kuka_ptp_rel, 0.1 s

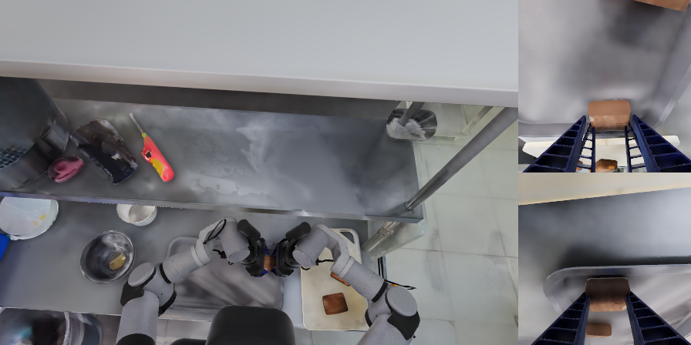R joints -55 -50 50 -102 -77 74 55, 359 -80 20, 0 29 -96, -100 0 0, 43. L joints -57 24 -43 -91 62 86 -60, 358 -56 28, -1 -34 -94, 100 -3 0, 61. Camera 79 -28 1237, 47 2 -88, 6 -100 2

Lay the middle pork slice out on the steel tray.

R: GRIP(39.3)
L: PTP_REL {A1 0.12, A2 -0.10, A3 -0.21, A4 0.10, A5 -0.42, A6 -0.30, A7 0.09}
L: GRIP(53.4)
